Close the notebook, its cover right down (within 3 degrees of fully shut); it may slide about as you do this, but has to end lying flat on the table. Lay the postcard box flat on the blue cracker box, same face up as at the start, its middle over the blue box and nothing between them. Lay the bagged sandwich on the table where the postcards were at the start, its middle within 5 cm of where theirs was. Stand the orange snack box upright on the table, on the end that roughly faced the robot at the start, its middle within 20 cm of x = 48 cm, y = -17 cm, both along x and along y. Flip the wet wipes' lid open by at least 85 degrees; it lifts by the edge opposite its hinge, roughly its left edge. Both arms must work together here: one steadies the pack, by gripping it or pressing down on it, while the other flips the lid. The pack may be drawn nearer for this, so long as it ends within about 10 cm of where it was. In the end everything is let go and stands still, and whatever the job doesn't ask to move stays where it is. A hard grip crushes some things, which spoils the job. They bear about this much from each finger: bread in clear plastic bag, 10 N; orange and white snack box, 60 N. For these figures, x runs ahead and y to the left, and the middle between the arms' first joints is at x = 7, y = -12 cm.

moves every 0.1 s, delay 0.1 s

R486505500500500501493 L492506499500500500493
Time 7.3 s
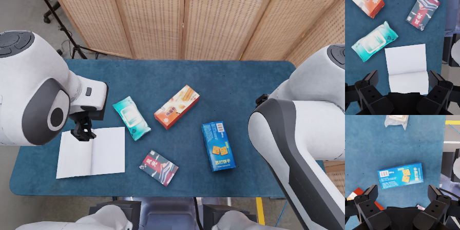C568 R564638292502600500498500400085e560554174 L438638298501600498498498400085e434553180

R472511500500499502493 L483511497500499500493
R459516500500499503495 L475517496500499500495
R451521500500499503494 L469522495500499500493
R449524500500500503494 L468525494500500500493
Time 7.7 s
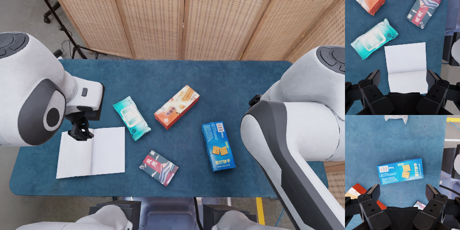C568 R557639292500600500500500400077e560554174 L434639297501600498499498400078e434553180

R450525500499500503495 L469526493500500500493
R451526501499500503493 L470527493501500501493
R451526501499500503493 L470527494501500501493
R452526501499500503494 L470527494
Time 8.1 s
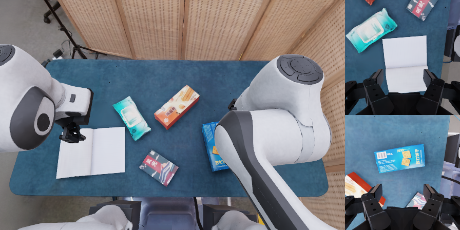C568 R543644292497600500501500400068e561552177 L426645296501600498501498400066e434553181

R451526501499500503493 L470527493500500500493
R451526501499500503493 L470527493500500500493
R451526501499500503493 L470527493500500500495
R451526501499500504493 L471527493500501500493
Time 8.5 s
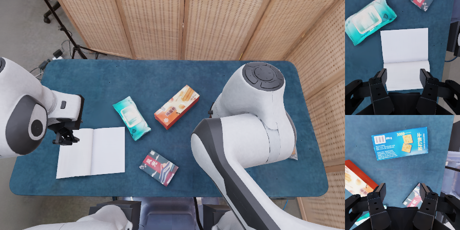C568 R529650292495600500503500400058e561550182 L417651295501600499503499400057e435553182

R451526501499500504493 L471528493500501501493
R451526501499500504495 L471528493
R450525501499500503493 L471528493500500501493
R449525502499500503494 L471528493500500500493
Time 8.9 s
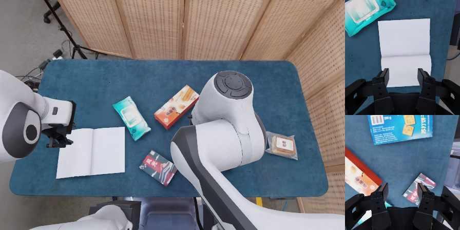C568 R516656292492600500504500400050e560548189 L409657293501600499504499400048e435551185

R448524503498500503495 L472528493500500500495
R448525503498500504493 L472529493500500500494
R448526503498501504493 L472529493500501500494
R448527503498501504495 L472530493
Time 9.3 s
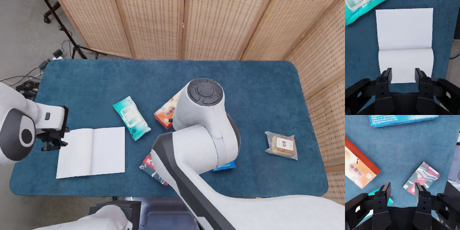C568 R502661292489599500505501400040e557546197 L401663292501600500506500400038e434549190

R448527503498500504494 L472530493499501500493
R447528503498500504494 L472530493499500501493
R447528503498500504495 L472530493499500501495
R447529502498500504493 L472531493499500501493
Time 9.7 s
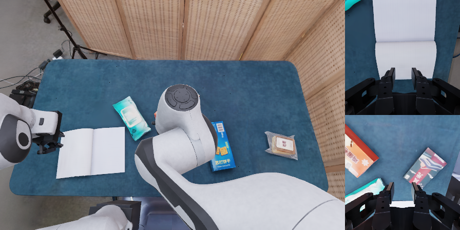C568 R489668292487599500506501400031e553545207 L393670291501600500507500400029e432547197

R447530502498500504493 L472531492499501500493
R447530502498500504494 L472531492499501500494
R461524502498501503500 L479523494
R462525503498500502494 L479522495499501501494
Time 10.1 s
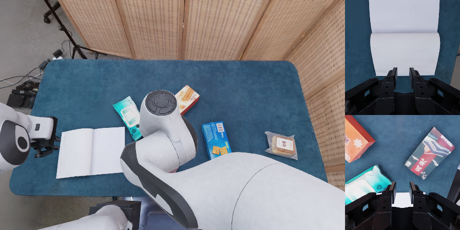C568 R476674292483599499507500400024e548546219 L386677289501600500508500400022e430546205

R461526504499500502494 L477523497499500501494
R455528504 L473526497499500501495
R463524502 L478521497
R462527501499500502493 L478523497499500500494
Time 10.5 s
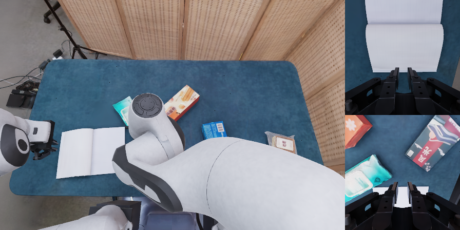C568 R466679292481598499507500400018e544548228 L380683288500600500508500400016e427546211

R460529502499499503493 L478525497499500500494
R456531502499499503500 L476528497
R464526502 L481524497
R464529503499500503495 L481526498499501500495
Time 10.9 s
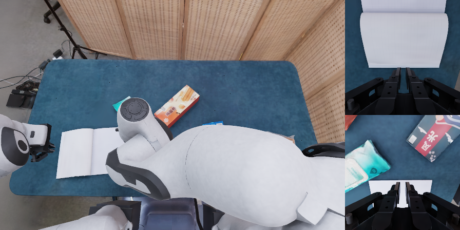C568 R456685292479598498509500400011e539552237 L375688287500600501509501400010e424546220

R463531504500500503495 L480527499499501500495
R461533505 L479529499
R467530503 L482525498
R470529503499500502494 L484524498498500501495
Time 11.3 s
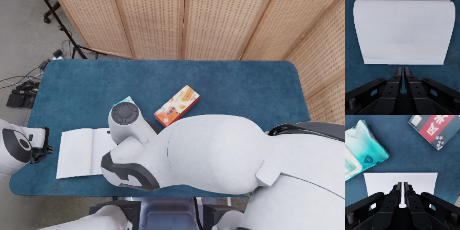C568 R447691292477597498509500400006e534557244 L370695286501600501510501400005e422547229

R474527504500500502494 L486521499499500501495
R478524505 L488519500
R480522505 L490518500
R482520504 L492516500
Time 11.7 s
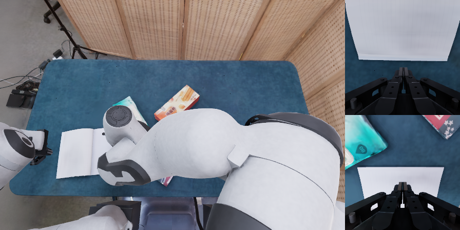C568 R441697292476597497510499400001e529562249 L366699286501600501511501401001e420549237

R484517503 L493514500
R486516503 L493513500
R487515503 L493511499
R488514503 L493511499
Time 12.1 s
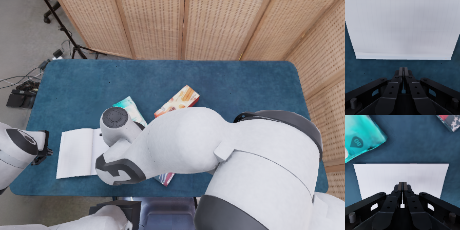C568 R437700292475597497510499400001e526564251 L365702286500600501511501401001e419550241

R488514503 L493511499
R490512503 L495509499
R492511503 L496508499
R494509503 L497506500
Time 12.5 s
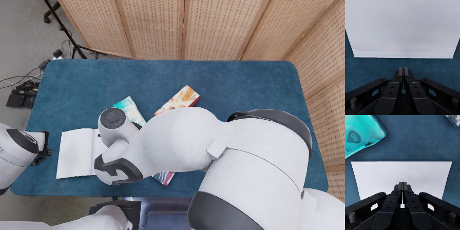C568 R435702292475597497510499400001e525566252 L364704286500600500511500401001e419551244

R496508503 L498505500
R496507503 L498505500
R496507502 L498505499
R496506501 L498504499
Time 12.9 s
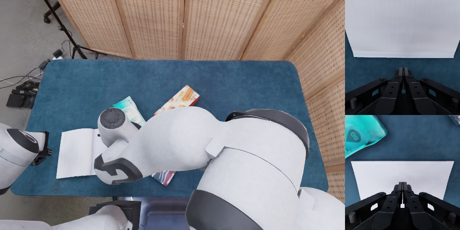C568 R435703293475597497510499400001e524566253 L364704286500600500510500401001e418552244

R497505501 L499503499
R498503501
hold
hold
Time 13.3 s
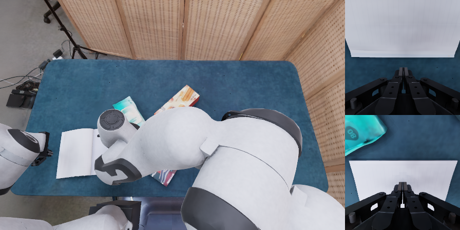C568 R434705293475597498509500400001e523568254 L363705285500600500510500400001e418552246

R501498500
R501498499
R501499499
R501499499
R501499499
R501499499
R501499499
R502506499 L501507500
R502513499 L502514501
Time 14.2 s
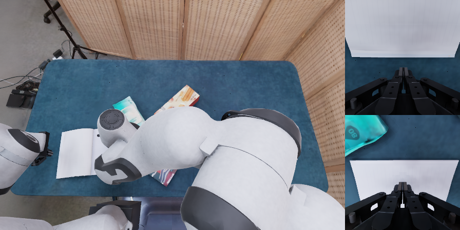C568 R434705293475597498509500400001e523568254 L363705286500600500510500400001e418552246

R502517499 L502519500
R501520499 L501522499
R501518499 L499520499
R500515500 L498516500
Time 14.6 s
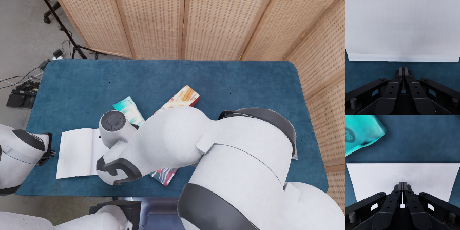C568 R434708293475597498509500400001e522570255 L364709286500600501510501401001e416554249

R499511501 L497513501
R498509501 L497510501
R498508502 L498509502
R498508502 L500508501
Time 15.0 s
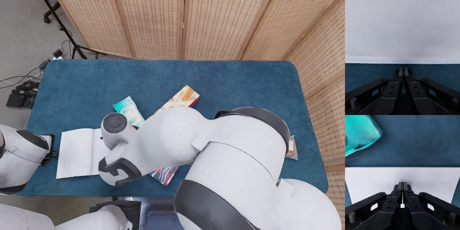C568 R435711292476597498509500400001e521571256 L364713285500600501510501401001e415556252

R498508502 L502508502
R498508502 L504508502
R497507502 L507508502
R497507502 L509508502
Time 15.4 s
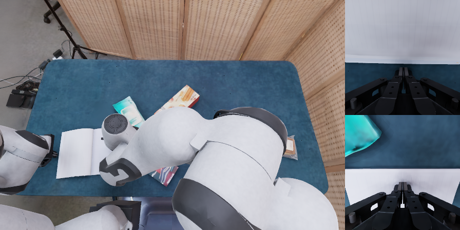C568 R435712292476597498509500400001e520572256 L364713285501600501511501401001e414556252

R497507503 L511508502
R497507503 L513508503
R497507502 L514508503
R497507502 L516508503
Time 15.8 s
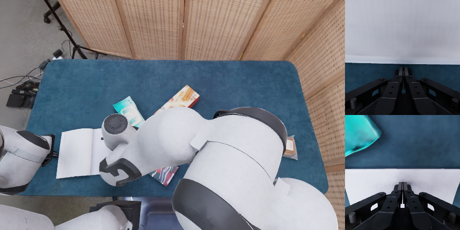C568 R435712292476597498510500400001e520572256 L364713285500600502511502401001e415556252

R497507502 L516507503
R497507502 L516507503
R498507502 L516505503
R498507502 L516504503
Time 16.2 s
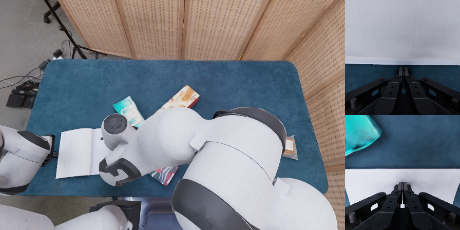C568 R435712292475597498509500400001e520572256 L364713285499600502511502401001e415556252

R499507501 L516500503
R499506501 L516497503
R499506501 L516492503499501493499
R499506501 L513488500499500487499
R499506501 L511481498500500480499
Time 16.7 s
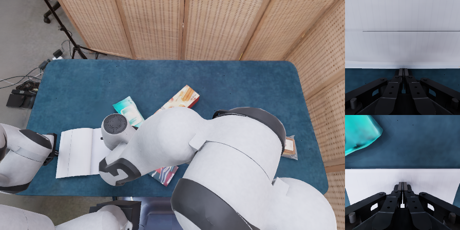C568 R434712293475597498509500400001e520572256 L366712287501600501510501400001e415556252

R499506501 L507474498501500477499
R499506501 L508466498502501477499
R499506501 L511461498502501479499
R499506501 L519457499502501481499
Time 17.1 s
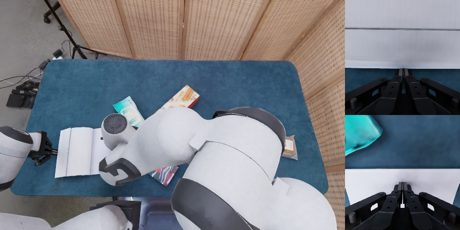C568 R434712293475597498509500400001e520572256 L368707287521598503511500401001e414554246

R500506501 L525455499501501483499
R501497501 L535456500500502484499
R503488501 L542458499500501485499
R512477502 L544465498499500488499
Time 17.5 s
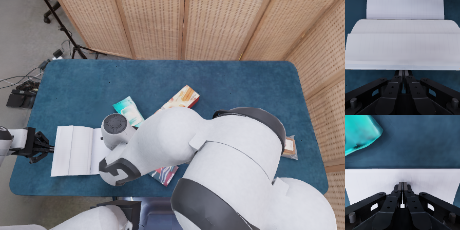C568 R434712293475597498509500400001e520572256 L374696288537593506510502400001e416550239

R522465502 L544472497498500491499
R528459501 L543479495498500493499
R540456498 L546483495497500495499
R549457495 L548485495497500497499
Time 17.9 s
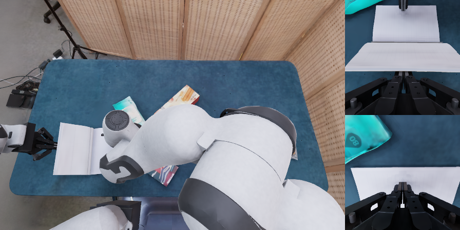C568 R436707296474596500508502400001e523569255 L383688290545589506509503400001e420548232

R550462492498498499499 L545486495497500498499
R550467491498498498499 L547488495
R548472490498497498499 L545490495
R543476489498497498499 L542492495
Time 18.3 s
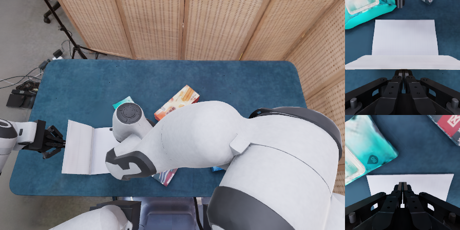C568 R446698298473596500507502400001e532562252 L394686291547588505508501400001e424546227

R534481488498497498499 L531494495
R526485487498497498499 L526497495
R521488487498498498499 L523499496
R518490487498498498499 L522501496
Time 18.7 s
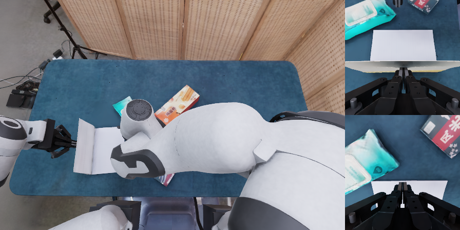C568 R452695298473596500507502400001e536559249 L402684291547588504507500400001e427546223

R517491488498498498499 L521501497
R516491489498497498499 L520501497
R516491489498497498499 L518501497
R516491489498498498499 L518501497
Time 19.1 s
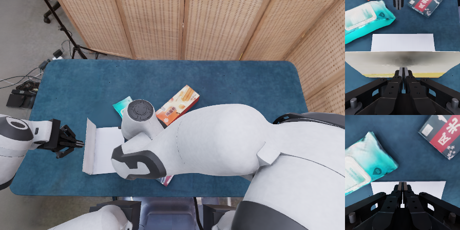C568 R453694298473596500507502400001e537558248 L406685291548588504508500400001e428545222

R516490489498498498499 L517500497
R515491489498498498499 L515500497
R515491489498497498499 L512499497
R514492489498497498499 L510499496
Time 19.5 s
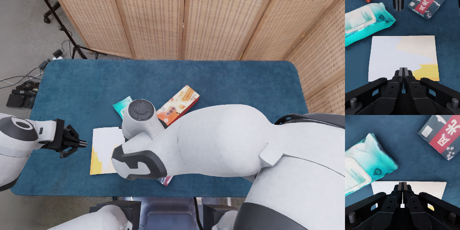C568 R454694298473596500507502400001e537557248 L409685291548588504508500400001e429545221

R514492489498498498499 L508499496
R512492492 L508499496
R509493495 L508499496
R505496497 L507499497
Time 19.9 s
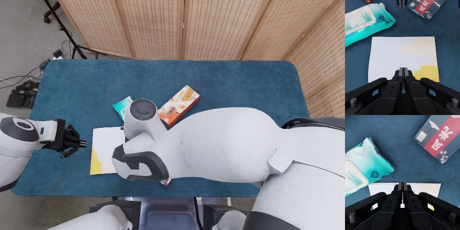C568 R456693296474597498509500400001e539556246 L409685291547588504508500400001e429545221

R501499499 L505499497
L502499498
R498502501
R498502501
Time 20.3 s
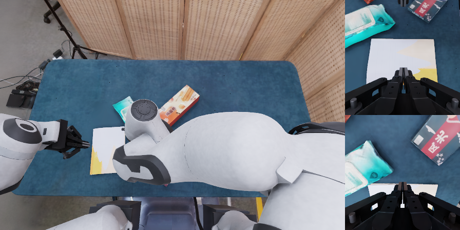C568 R458691295475597498509500400001e540555244 L412685290547588504509500400001e430545219

R498502501 L498501500
R498502501 L498501500
R498502501 L498501500
R498502501 L498501500
R498502501 L498501500
R498502501 L498501500
R497502502 L498501500
R497501502
R497500502
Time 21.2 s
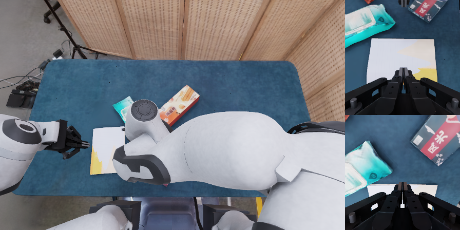C568 R458692294475597497509500400001e539555244 L411685290547588505510500400001e430545218

R498500502
R498500502
hold
hold
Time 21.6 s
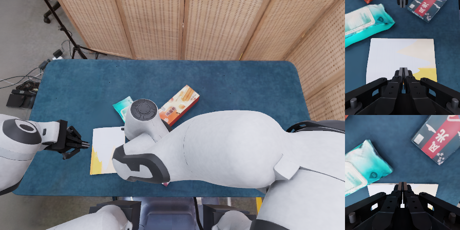C568 R457692295474597497509500400001e539555244 L411685290547588504509500400001e430545219

hold
hold
hold
hold
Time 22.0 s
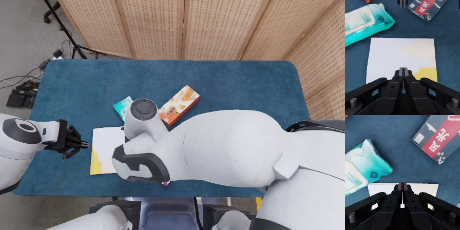C568 R457692295474597497509499400001e539555245 L411685290547588504509500400001e430545219

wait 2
R501499506501507500499 L508502508499496502499
R501499512502514501499 L515504517498493505499
R501499516502520501499 L521506526497489507499
R501499516503523502499 L527507531496487508499
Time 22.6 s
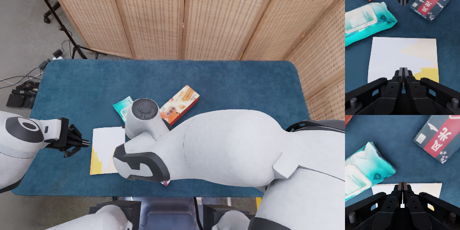C568 R458692297474596500502500400001e539555245 L412685293544590504512499401001e430545220

R500499516503524502499 L529509531496486509499
R500500515503524502499 L528510530496486509499
R501501515502524503499 L526511530497485508499
R502501515502524503499 L525511530497485508499
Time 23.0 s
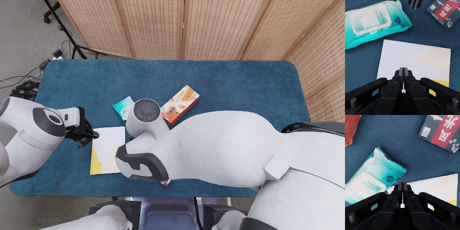C568 R458692303473596507481502402001e537556244 L419687301536593505522497402001e431545223

R502502515502524504499 L524512531498484508499
R502503515503524505499 L524512532498484508499
R501504514502523505499 L523513531498485507499
R501505511502520505499 L521513528499486506499
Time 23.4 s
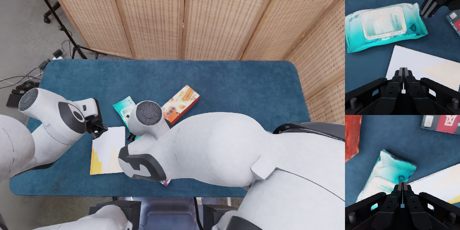C568 R458692309472594517456503410001e534557244 L427690310526596507536497407001e433546230

R501505509502517504499 L517513524499488506499
R500505507501515504499 L512513519499490505499
R499505505501512504499 L509511515499492504499
R499505504501510504499 L507510513500493503499
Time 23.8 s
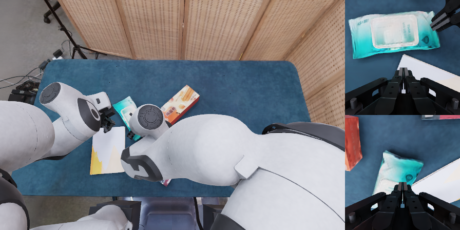C568 R459694313472593523442502419001e531558245 L432693317520598508545498411001e434547236

R499505504501509503499 L506508511500494503499
R499504503501508503499 L506507510500495503499
R498504503500508503499 L507507509500495502499
R497503503500508503499 L507507509500495502499
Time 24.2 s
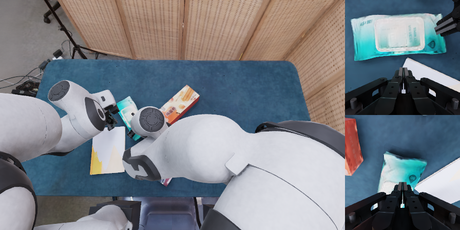C568 R460696314471592526437502423001e529560246 L434696320517598508549499413001e435548241

R497502503500507503499 L506506508500496502499
R496501502501506503499 L505504506500497502499
R496499501501504502499 L503502504
R496499500500503502499 L502501503
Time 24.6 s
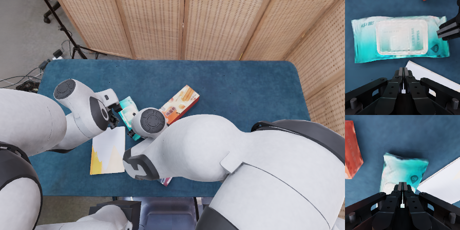C568 R460697315471592527433501425001e528560246 L435697321515598508551499414001e435549243

R496498500500503502499 L502501502
R496498500500503502499 L502500502
R496498499
R497499499
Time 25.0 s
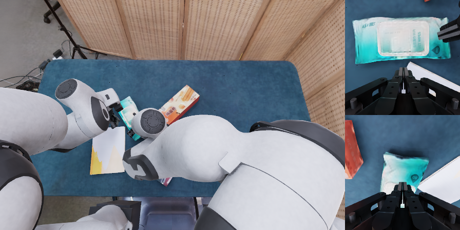C568 R460697315471592528432501427001e527561246 L435697322515599508552499414001e435549243

R498500499
L498501499
L497500499
L498500499
